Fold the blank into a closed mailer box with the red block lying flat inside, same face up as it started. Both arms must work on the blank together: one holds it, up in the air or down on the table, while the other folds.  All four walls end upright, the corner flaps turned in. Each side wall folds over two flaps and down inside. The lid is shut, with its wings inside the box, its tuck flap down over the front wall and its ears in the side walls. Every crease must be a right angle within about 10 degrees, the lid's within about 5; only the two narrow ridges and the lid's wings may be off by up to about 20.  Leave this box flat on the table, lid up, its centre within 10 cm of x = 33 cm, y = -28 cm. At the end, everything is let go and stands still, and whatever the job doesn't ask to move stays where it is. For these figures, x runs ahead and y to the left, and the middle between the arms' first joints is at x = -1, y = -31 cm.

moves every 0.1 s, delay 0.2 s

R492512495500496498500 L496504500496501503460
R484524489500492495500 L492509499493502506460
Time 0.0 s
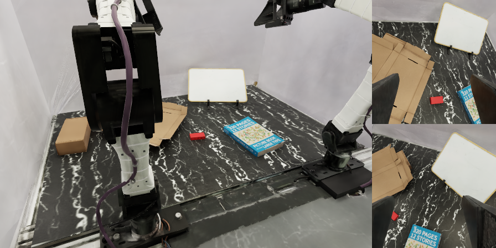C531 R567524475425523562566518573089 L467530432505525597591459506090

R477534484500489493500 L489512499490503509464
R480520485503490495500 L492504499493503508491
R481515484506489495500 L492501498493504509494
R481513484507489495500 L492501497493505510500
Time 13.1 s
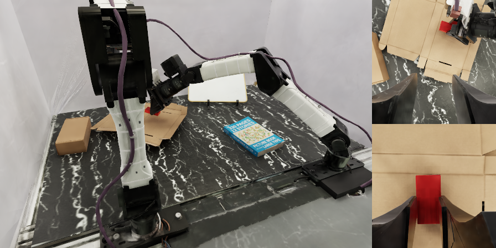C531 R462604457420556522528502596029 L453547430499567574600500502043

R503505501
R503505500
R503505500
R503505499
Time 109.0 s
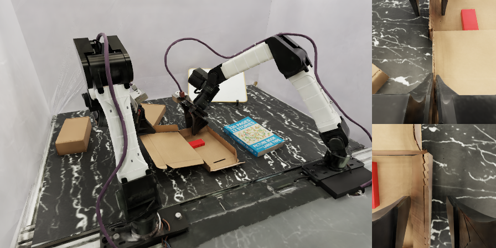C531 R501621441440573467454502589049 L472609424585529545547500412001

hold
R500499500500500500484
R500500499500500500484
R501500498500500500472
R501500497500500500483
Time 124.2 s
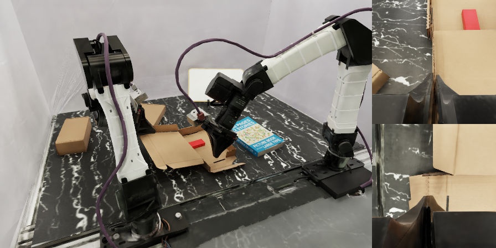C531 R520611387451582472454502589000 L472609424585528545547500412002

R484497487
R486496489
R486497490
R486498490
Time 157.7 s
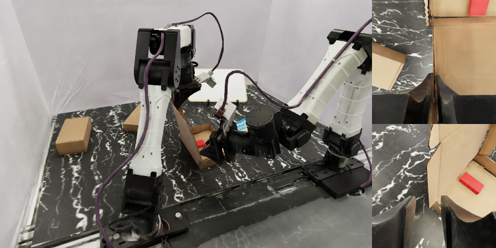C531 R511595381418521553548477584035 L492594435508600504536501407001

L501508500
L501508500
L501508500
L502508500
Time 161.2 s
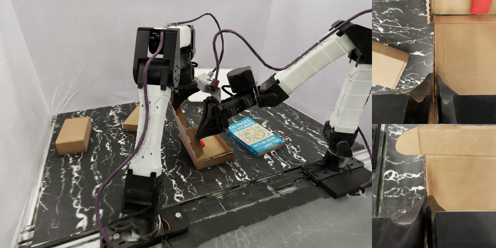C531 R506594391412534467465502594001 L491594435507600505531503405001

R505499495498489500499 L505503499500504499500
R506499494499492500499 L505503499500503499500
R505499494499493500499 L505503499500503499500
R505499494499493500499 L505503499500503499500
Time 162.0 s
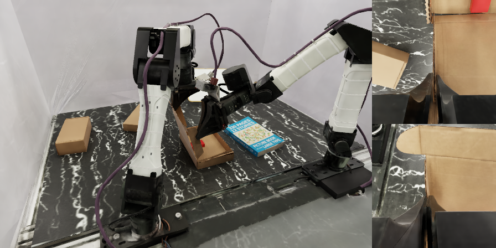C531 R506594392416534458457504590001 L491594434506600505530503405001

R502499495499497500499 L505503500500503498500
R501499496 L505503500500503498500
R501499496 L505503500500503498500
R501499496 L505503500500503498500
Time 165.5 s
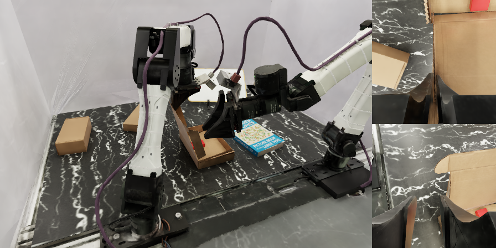C531 R511583380403525497493487599033 L491594434506600505529503404001

R490482508505518508500 L505502500
R492483507504516507500 L505503500
R492486503504514506500 L505503500
R492489498505513506500 L505502500
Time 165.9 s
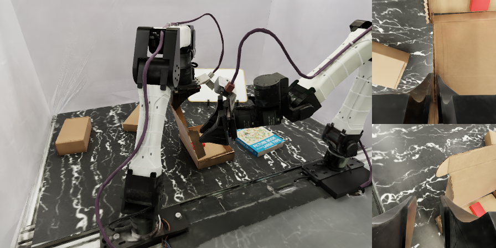C531 R509583379404522516511480597033 L491594434506600505529503404001

R492490495505512505500 L505502500
R493491497505512505500 L505502500
R495489500504509505500 L505502500
R496490502503507504500 L505502500
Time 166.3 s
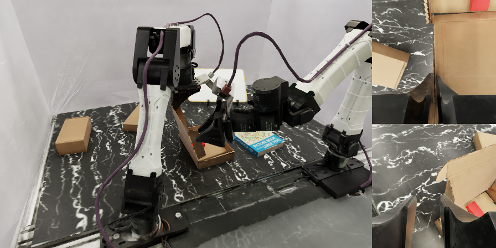C531 R507582377405520526521477595033 L491594434506600505529503404001

R498491503502504503500 L505502500
R498492502502503503500 L505502500
R497493500502502502500 L505503500
R497494500502502502500 L505503500
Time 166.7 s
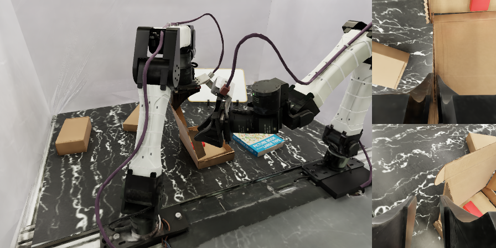C531 R506581378407517531526476593033 L491594434506600505529503404001

R497495499 L505503500
R498497498 L505502500
R500499499 L505502500
L505502500
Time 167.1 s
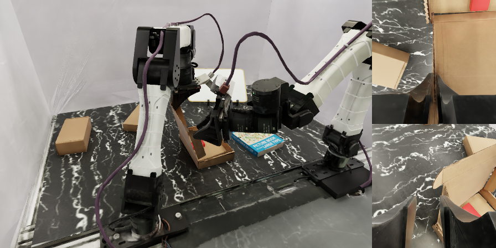C531 R506580378407515533529475593033 L491594434506600505529503404001

L505502500
L505503500
L505502500
R493502505500500501500 L505502500
R486504511501501501500 L505502500
R482505514502501501494 L505503501
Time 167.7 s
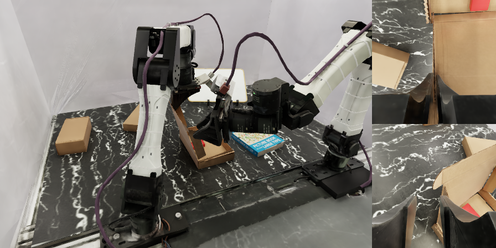C531 R506579378407515533529474592033 L491594434506600505529503404001

R482505515501500500494 L505502501
R489500515500499501482 L505502500
R495496512500499501486 L505503500
R500495510500498501476 L505502500
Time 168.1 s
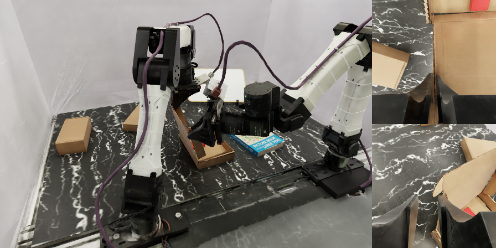C531 R502581380407514535530473591026 L491594434506600505529503404001

R502496510500498501485 L505502500
R503496510497494500492 L505502500
R503496510495490499500 L505502500
R505496511493484498500 L505503500
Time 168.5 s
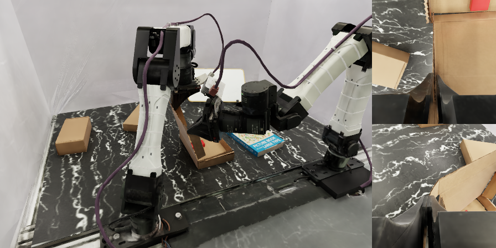C531 R501581381407514534529473592003 L491594434506600505529503404001

R506497512490480498500 L505503500
R507498511489477497498 L506502499
R506500510488476496498 L506503499
R507502509488475496498 L506503497
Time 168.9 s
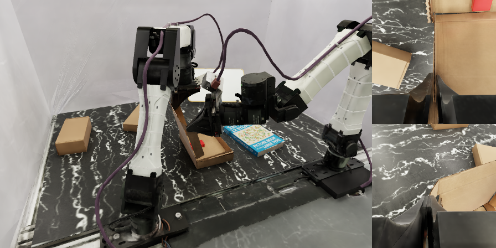C531 R500580383403517518514478596002 L491594435506600506527504404001

R507504508488475495498 L506503497
R507504508488476495498 L506503497
R507504508488477495498 L506503497
R507504507489480494498 L506503497
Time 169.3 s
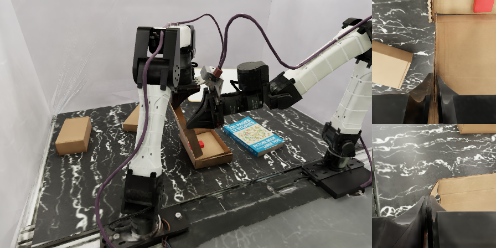C531 R500579384402520491489489599002 L491594435506600507527505404002

R506504506490482494498 L506503497
R504505505492486495498 L506503497
R504505504493489495498 L506502497
R504505504495493496498 L506503497
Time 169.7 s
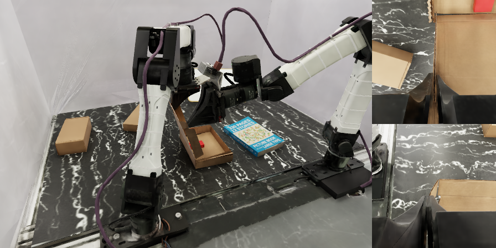C531 R501579385407521470469498595002 L491594435506600507527505404002

R504505504496496496498 L506503497
R504505504497498497498 L506503497
R504505504497500497498 L506503497
R504505504497500497498 L506502497
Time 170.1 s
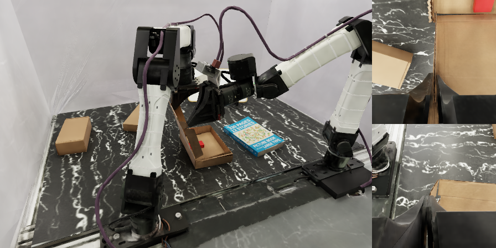C531 R500579386409521463463500593002 L491594435506600507527505404002

R504505504497500497498 L506502497
R503505504498501497498 L506503497
R502505502498501497498 L506502497
R502505502499501497498 L506502497
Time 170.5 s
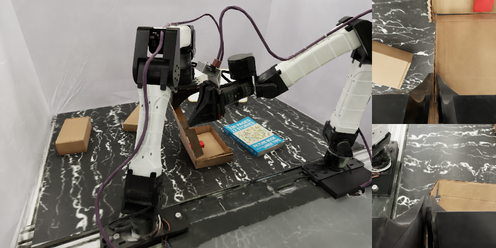C531 R501578386410521462461501592002 L491594435506600506527505404002

R502505502499501497498 L506502497
R502505502 L506502497
R501504502 L506502497
R501504502 L506502497
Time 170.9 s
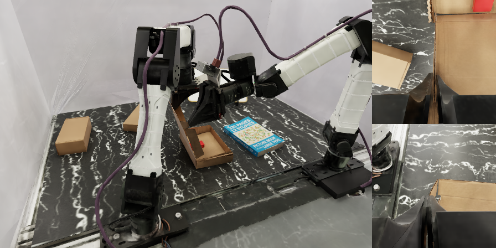C531 R501579386410521461461503592002 L491594435506600506527505404002

R501503502 L505502497
R501503502 L506502498
R501503502 L506502498
R500503502 L506502498
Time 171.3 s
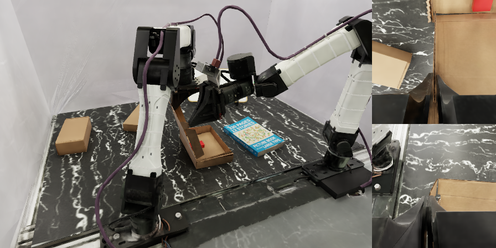C531 R501579386411522461461504592002 L491594435506600506527504404002

R500502502 L506502498
R500502502 L505502498
R500501502 L506502499
R500501502 L506502499
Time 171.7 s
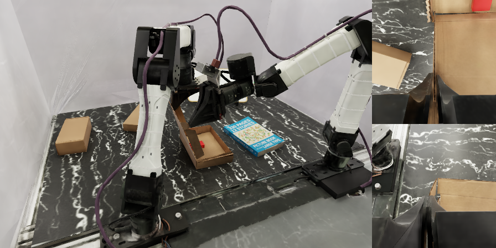C531 R502579386411523461461504592002 L491594435506600506527504404001

R500501502 L506502499
L506502499
L506502499
L505502499
L506502499
L506502499
L506502499
R499501503 L506502499
R498501505 L506502499
R498501507 L506502499
R497501508 L506502499
R496500507 L506502499
R496500505 L506502499
R494500504501501501514 L506502499
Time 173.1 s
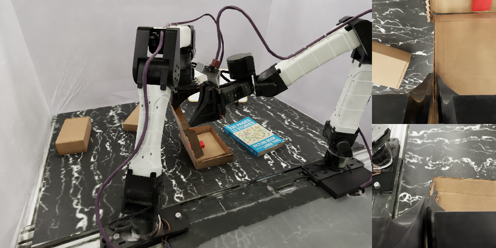C531 R502580387411523461461505592001 L491594435506600506527504404001

R493501503501501501511 L506502499
R492501502501501501510 L506502499
R492494490501496504500 L506502499
R491487484501493506500 L506502499
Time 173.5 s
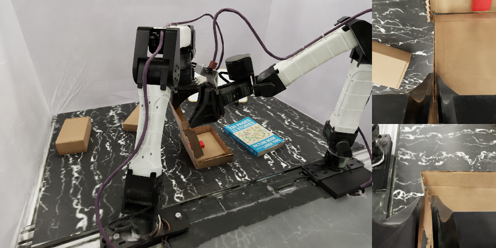C531 R501583391410527467467506594012 L491594435506600506527504404001

R491484482501492507500 L506502499
R491483481501492508500 L506502499
R491480481501492508500 L506502499
R492479481501492509500 L506502499
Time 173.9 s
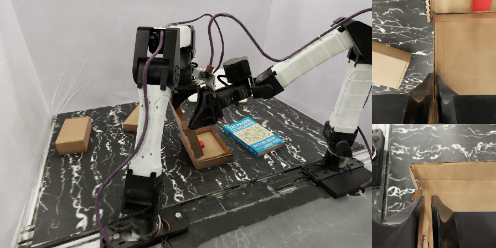C531 R501586393410529469470507595012 L491594435506600506527504404001

R492478482500492509500 L506502499
R492478481500491509500 L506502499
R492479482501492509500 L506502499
R493481484500492508500 L506502499
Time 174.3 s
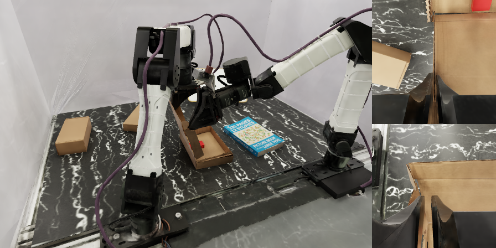C531 R501586393409529470470507595012 L491594435506600506527504404001

R497488488500494505500 L506502499
R499494493500496503500 L506502499
R500498498 L506502499
L506502499
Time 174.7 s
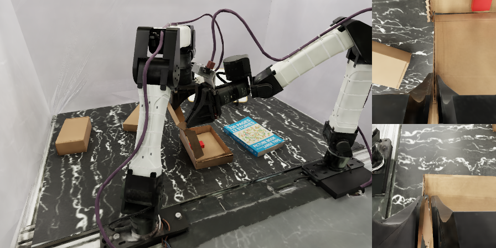C531 R499581389410523464464504593012 L491594435506600506527504404001

R501503501 L506502499
R501503501 L506502499
R501503501 L506502499
R501503501 L506502499
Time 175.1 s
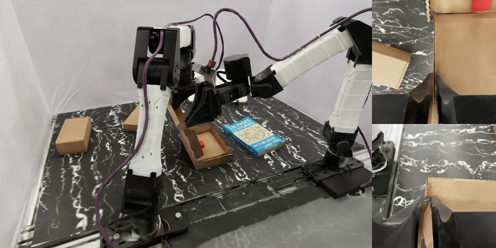C531 R499580388410522462462504593012 L491594435506600506527504404001

R501503501 L506502499
R501503501 L506502499
R501503501 L506502499
R501503501 L506502499
R501503501500501499512 L506502499
R501503501500501499512 L506502499
R501503501500501499509 L506502499
R501503501 L506502499
R501503500 L506502499
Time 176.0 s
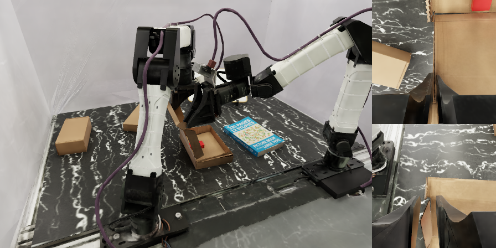C531 R499580388410522462462503593023 L491594435506600506527504404001

R501503500 L506502499
R498503499499501498500 L506502499
R495502498499502498500 L506502499
R493502497498503498500 L506502499
R490500497498503499500 L506502499
R491496499498503500488 L506502499
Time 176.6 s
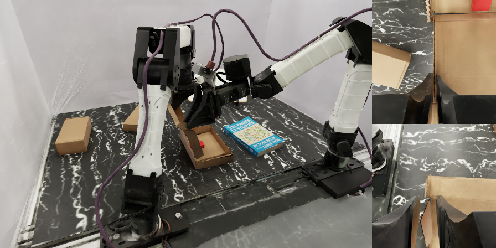C531 R499581388410523463463504593023 L491594435506600506527504404001

R492492500498502501488 L506502499
R494491501498502502491 L506502499
R495491500498501502500 L506502499
R496492500497501501500 L506502499
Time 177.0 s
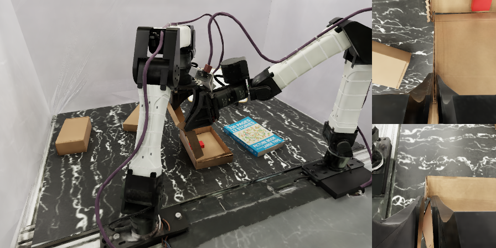C531 R498583388410525465465504594012 L491594435506600506527504404001

R496492499497501501500 L506502499
R496492499498500502488 L505502499
R497494499499500501488 L504501499
R498497500499500501493 L503501500
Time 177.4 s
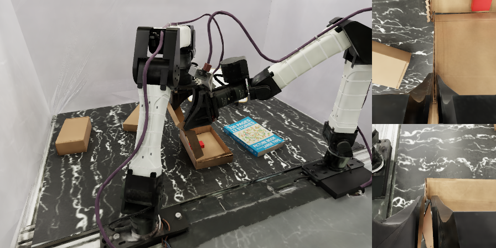C531 R497582388409524465466505594009 L491594435506600506527504404001

R498497503 L503501500
R499497503 L503501500500500497530
R499497503 L503501500500500497530
R499497503 L503499500500500498525
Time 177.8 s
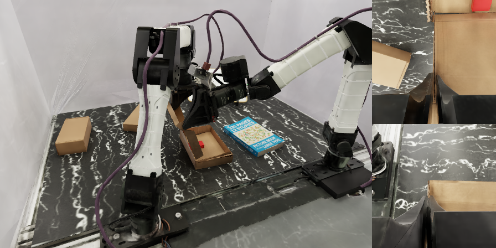C531 R497582387410524465465507594000 L491594435506600505527504404003

R500498503 L502490503503500498500
R500499502 L502484504505500498500
L502484504505500498500
L502484504505500498500
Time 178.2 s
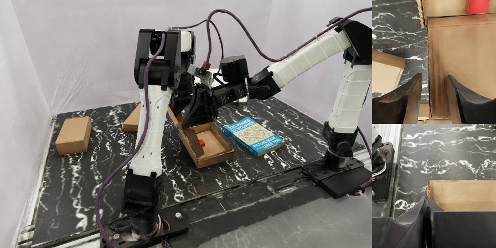C531 R496581387409523465465506594000 L491599433506600501527499404030

L501484504505500498500
L501485503505500498500
L500487502504500499500
L500490501503500499500
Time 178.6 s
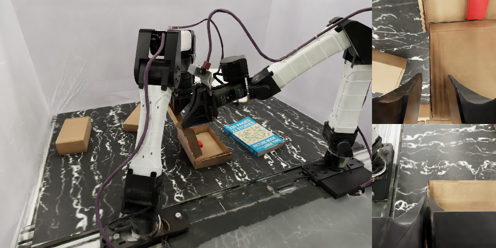C531 R496581387409523465465506594000 L491598434507600502527500404030

L500495501
hold
L500504499
L500503499
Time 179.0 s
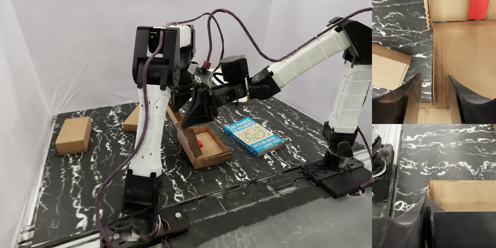C531 R496581387409522465465506594000 L492594435508599506527504404030

L500503499
L499503499
L499503499
L499503499
L500503499
L500503499
L500503499
L500499499501499495500
L501494499504499489500
L501488500506499484506
L500479502510498481506
L501470506513499479509
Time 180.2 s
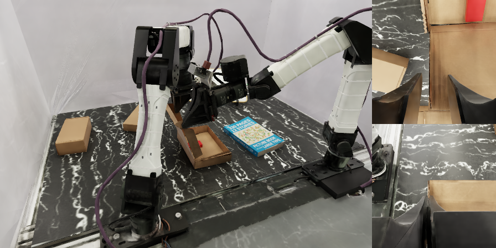C531 R496580387409522465465506594000 L492595434513599505528501404031

L502469506513499478505
L501468506512500478500
L499468506511500478500
L497469508511501478500
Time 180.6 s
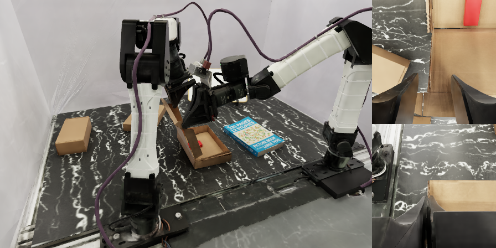C531 R496580387409522465465506594000 L490587434530594515533504406040

L496468509512501477500
R504500501499500502500 L493471516513501477500
R508499502499500505500 L492473522513501478500
R507498502499500505500 L496478522512502483500
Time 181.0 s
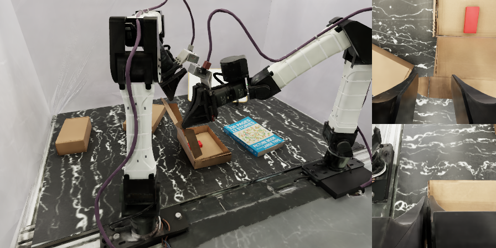C531 R496581387409522465465506594000 L486580435547586522537504407040

R512494505497501509500 L502483518501491484500
R515494507495501510500 L507494513490483485500
R515494507495501509500 L507501510486482487500
R513494507495500508500 L506504506481478486500
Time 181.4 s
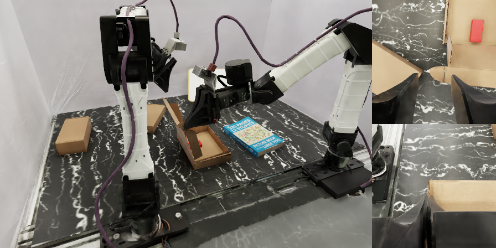C531 R498581387408516464464503593000 L483573438557576531542505410040

R511495506495500507500 L505504503480477487500
R511495505495500507500 L505502503480477487500
R510496505496500506500 L503502503483480489500
R509496505496500506500 L502502503482478488500
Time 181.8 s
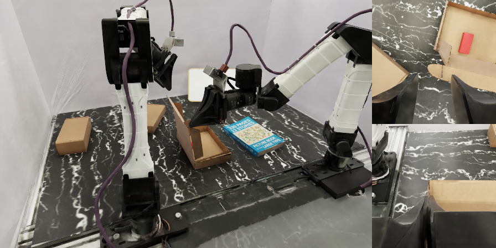C531 R502580388407507464464503593000 L484573440559575531558488420040

R509496504496500506500 L501503503479475487500
R508497504495500506500 L501503504478473486500
R506498503496500505500 L501503505483480489500
R503497502496500504500 L502503504489487492500
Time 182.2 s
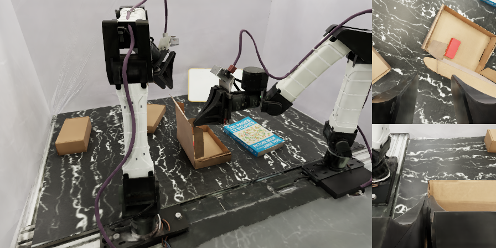C531 R505580390407500464464503593000 L484573439558575531571471436040

R501497501497500502500 L502502504494493494500
R500498501497500501500 L502501504497496496500
L502502505498498496500
L501502505499499497500
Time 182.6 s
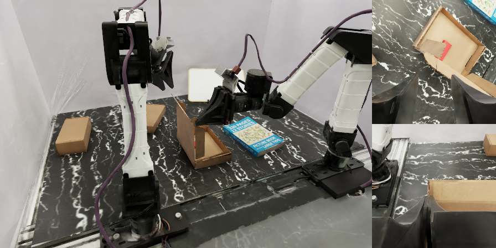C531 R507579390407496464464503593000 L485574439559575530577460450040

L501502505
L500502503
hold
hold
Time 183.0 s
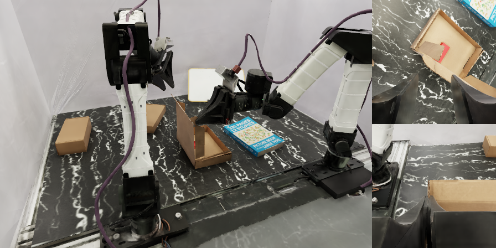C531 R507579390407494465464504593000 L485574440560574530577458452040

hold
hold
hold
hold
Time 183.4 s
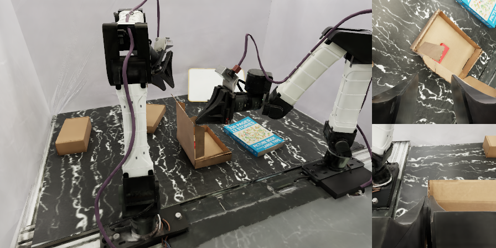C531 R507579390407494464464504593000 L485574440560574530576457452040

L498504503499500506500
L497507506497500511500
L500514506496500511500
L503523503496500509500
L509526498495500507500
L510526498496499505500
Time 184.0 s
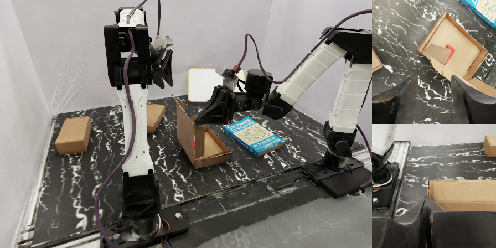C531 R507579390407494464464504593000 L484574443557576531578461452040

L507515501499499505488
L505506502502499505488
L506498499507506506481
L510495496510513507489
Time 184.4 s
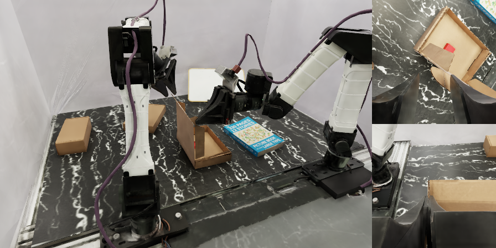C531 R507579390407494464464505593000 L487581443556578526579459454033

L509495494509513507492
L509491492513517508500
L508489490515520508500
L506489491513517507500
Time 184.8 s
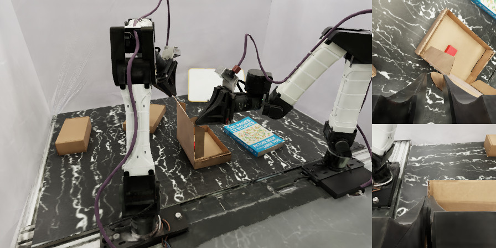C531 R507579390407495464464505593000 L489582443557578526576462447019

L506489492515519507500
L506491492515521507500
L506492490516525507500
L507491489518527507500
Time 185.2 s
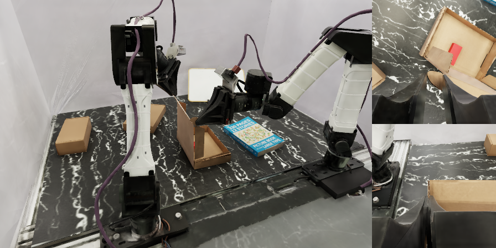C531 R507579390407495464464505593000 L490581442557578525569471433019

L508491487518528507500
L509491485517529506500
L508492486516527506500
L508494485514525506500
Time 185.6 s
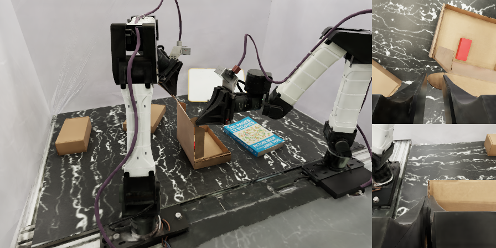C531 R507579390407495464464505593000 L490581442559577524554485417018

L507495485511520505500
L506495486508516504500
L505496487505511503500
L505496487503508502500
